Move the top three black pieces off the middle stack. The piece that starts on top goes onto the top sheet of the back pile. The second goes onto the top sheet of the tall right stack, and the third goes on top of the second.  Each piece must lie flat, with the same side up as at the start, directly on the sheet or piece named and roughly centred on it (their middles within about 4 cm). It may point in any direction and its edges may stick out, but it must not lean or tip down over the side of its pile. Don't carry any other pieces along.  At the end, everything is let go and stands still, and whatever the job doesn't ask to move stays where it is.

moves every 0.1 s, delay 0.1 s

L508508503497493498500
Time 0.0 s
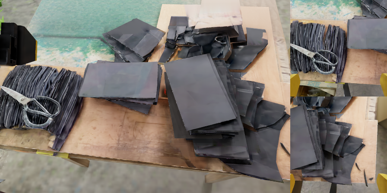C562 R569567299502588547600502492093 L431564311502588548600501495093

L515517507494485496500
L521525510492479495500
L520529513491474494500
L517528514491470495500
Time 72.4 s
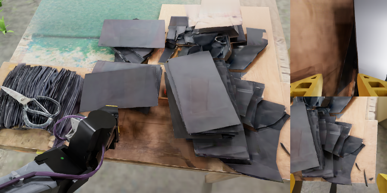C562 R569567299502588547600502492093 L467632305513563577504422563037

L504483509511498493500
L503483509510498493500
L504483509510498494500
L504483509509498494500
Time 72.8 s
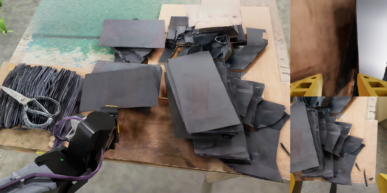C562 R569567299502588547600502492093 L467632306513561578503421561037

L504484508508498495500
L504487506506499496500
L504491504504500497500
L503495502
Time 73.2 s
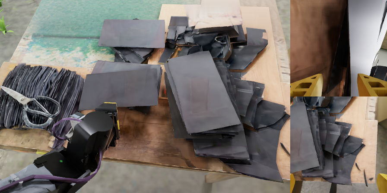C562 R569567299502588547600502492093 L467629307514556582498417556037

L502499501
hold
hold
hold
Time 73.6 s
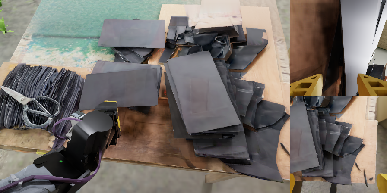C562 R569567299502588547600502492093 L468628308515554583497416555037

hold
L501502507
L502502515
L503501520
L506495523
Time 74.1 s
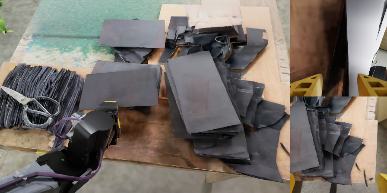C562 R569567299502588547600502492093 L467630309513556582498418557037

L510489521503503498500
L510488517503503498500
L508490512502503499500
L506490509501503499500
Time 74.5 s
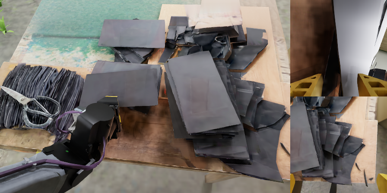C562 R569567299502588547600502492093 L468629313513555582497417556037

L505489507502503500493
L504488505502503500493
L504482506506502499488
L503477506509502499492
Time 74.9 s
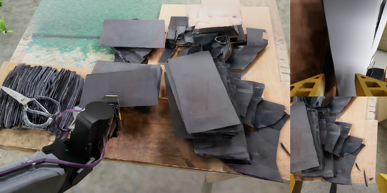C562 R569567299502588547600502492093 L468628313514554583497416555030

L502473507512501499487
L499471509514500499491
L497474508513499500489
L497478507511499501493
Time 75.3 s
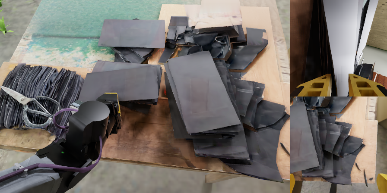C562 R569567299502588547600502492093 L468621315515545588495412547014

L497482507508499501488
L498486506506500501492
L493469503504500502500
L490455500501501503500
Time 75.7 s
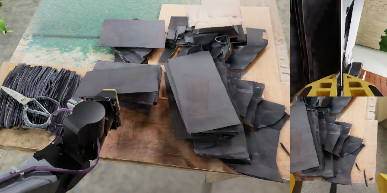C562 R569567299502588547600502492093 L468616316514538592492408539002

L494448499501509503500
L502452501501516502500
L512474498497524505499
L522486496496529506499
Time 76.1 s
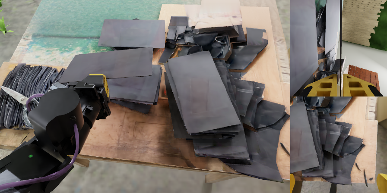C562 R569567299502588547600502492093 L464598317518530594491406531002

L531484496498533504499
L536476496502534501499
L540474497504535500499
L542477498505534499499
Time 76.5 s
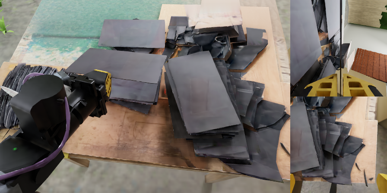C562 R569567299502588547600502492093 L470596318539533586502406535002

L543481498505534499499
L542480497507534498499
L542476499510533496499
L542473500512533495499
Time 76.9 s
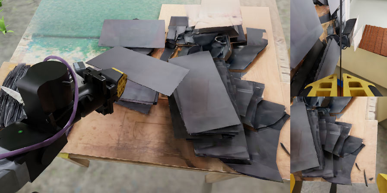C562 R569567299502588547600502492093 L480597318561535571511408536002

L542473500513533495499
L541474500514533494499
L539477499514533494499
L539480498514533494499
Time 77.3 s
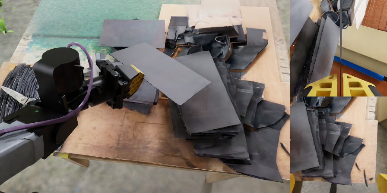C562 R569567299502588547600502492093 L491596319579531552517406530002

L538483497514533494499
L537485496514533493499
L536489494513534493499
L536492492512534493499
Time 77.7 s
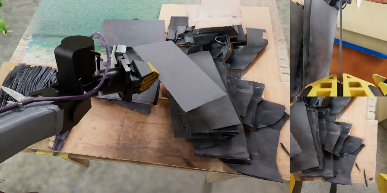C562 R569567299502588547600502492093 L500598320591526532520404521002

L533495492511528494499
L529498491510522494499
L524499491509517495499
L520498495508514495499
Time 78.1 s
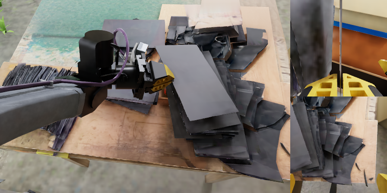C562 R569567299502588547600502492093 L510601319597523512521403513002

L517495498508511495499
L512495499507509495499
L508497499506508496499
L505499499505507496499
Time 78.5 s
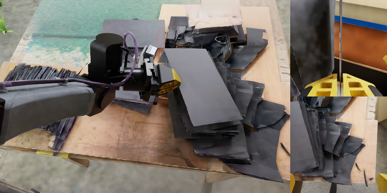C562 R569567299502588547600502492093 L513603318597522507521403509002

L504501499505506496499
L504502499504506496499
L503502498504506497499
L503501496502506498499
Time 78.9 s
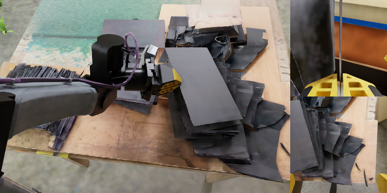C562 R569567299502588547600502492093 L514604319598520507520402507002

L502500495502506498499
L502499495502506498499
L502500495502506498499
L502500495502506498499
L502499496501505498499
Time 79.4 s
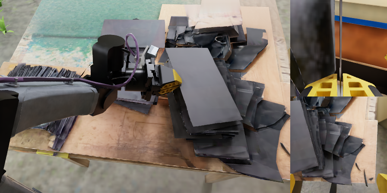C562 R569567299502588547600502492093 L514605319598520506519402506002

L501498498501504498499
L501497500
L501497501
L500497503
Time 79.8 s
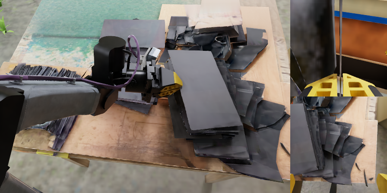C562 R569567299502588547600502492093 L515605317598518502518402505002

L500497503
L500498503
L500499502
hold
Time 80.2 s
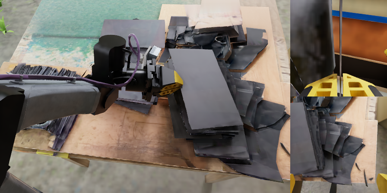C562 R569567299502588547600502492093 L515604318598518502517402504002

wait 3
L498506504
L496510507500501501499
L497513506
L497513503
L498507499499502502514
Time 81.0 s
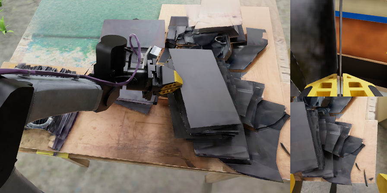C562 R569567299502588547600502492093 L515607320598518501518402503002

L499501498499502503511
L499502498498501507518
L498505497496500511509
L498508495495500514514
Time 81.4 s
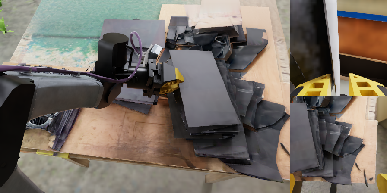C562 R569567299502588547600502492093 L515607321598520500520402501019

L497508495496499517509
L497507494496498516507
L497507492497498515500
L491506490497499513500
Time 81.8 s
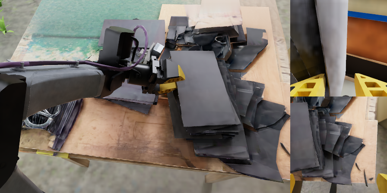C562 R569567299502588547600502492093 L516609322595531500531405503031

L484505490497499511500
L478500491498499508500
L475495490499499506500
L472485492499499504500
